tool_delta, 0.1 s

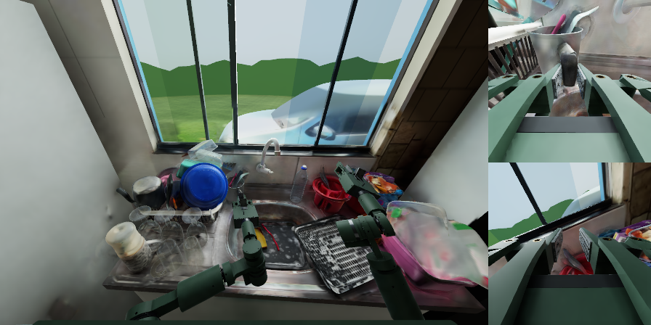R 448 382 581, 25 10 96, 91 32 -27, 30. L -16 562 563, -11 35 93, 99 0 12, 23. Base. Camera 631, 0 53 85, 100 0 0

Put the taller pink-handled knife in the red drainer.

R517482469503498512492 L500500500500500500495 B500500500
